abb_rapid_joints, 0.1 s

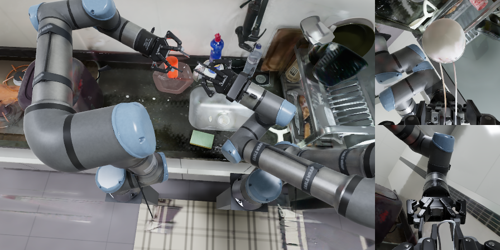R joints -41 -68 -149 41 103 -33, 326 -21 455, 48 88 7, 72 -43 55, 23. L joints -73 -88 -94 -151 38 11, 364 32 427, -29 -91 -29, 74 -41 54, 53. Camera -125 -11 1005, 40 2 -91, 6 -100 0
T_ROB_R: MoveAbsJ [-40.9,-68.2,-148.7,40.7,102.7,-32.9], vmax, fine, tool0;
T_ROB_R: g_MoveTo 23.1;
T_ROB_L: MoveAbsJ [-73.0,-87.7,-93.7,-150.5,38.4,11.0], vmax, fine, tool0;
T_ROB_L: g_MoveTo 53.3;

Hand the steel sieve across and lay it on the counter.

T_ROB_R: g_MoveTo 0.1;
T_ROB_L: MoveAbsJ [-74.8,-88.9,-92.9,-152.2,37.2,10.3], vmax, fine, tool0;
T_ROB_L: g_MoveTo 54.2;
